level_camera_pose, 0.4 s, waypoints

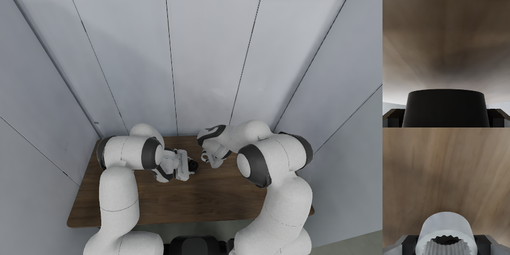R 96 953 588, -43 90 0, 28 13 -95, 50. L 10 1020 557, 88 46 8, -9 1 100, 70. Camera 1067, 0 76 65, 100 -1 0
R524738397457590500528513405050 L502755389588546508491501600070

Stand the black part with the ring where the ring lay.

R510741390457590504526516405039 L504760391589545508491501600059
